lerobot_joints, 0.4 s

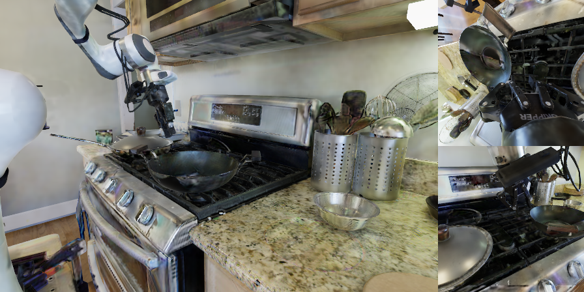R joints 72 17 -35 -109 -14 113 51, 493 297 162, 11 -38 -92, 14 92 -37, 44. Camera 93 -455 297, 62 75 -21, 77 -64 0
{"j1.pos": 71.8, "j2.pos": 16.6, "j3.pos": -34.9, "j4.pos": -108.6, "j5.pos": -14.0, "j6.pos": 113.4, "j7.pos": 50.6, "grip.pos": 50}

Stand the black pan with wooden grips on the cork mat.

{"j1.pos": 71.8, "j2.pos": 16.9, "j3.pos": -36.1, "j4.pos": -107.9, "j5.pos": -16.0, "j6.pos": 109.4, "j7.pos": 54.8, "grip.pos": 49}
